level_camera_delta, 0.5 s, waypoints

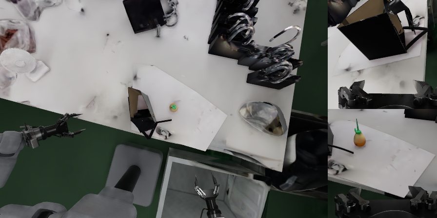R 226 896 -298, -10 60 79, 99 1 12, 88. L -440 853 -1, 71 64 29, 1 39 -92, 88. Camera 1077, 0 100 8, 100 0 0

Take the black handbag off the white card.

L595478513524545552500
